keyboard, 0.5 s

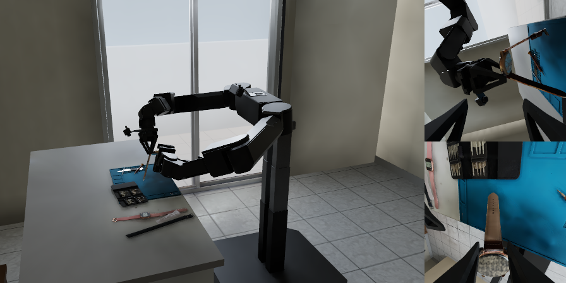R -270 674 1727, 12 87 -48, -37 49 79, 35. L -212 650 1627, -32 8 94, -22 96 -16, 66. Base. Camera 805, 0 34 94, 100 0 0

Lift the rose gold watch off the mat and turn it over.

R> d3 r10 s9 k20 q2 l4 x6
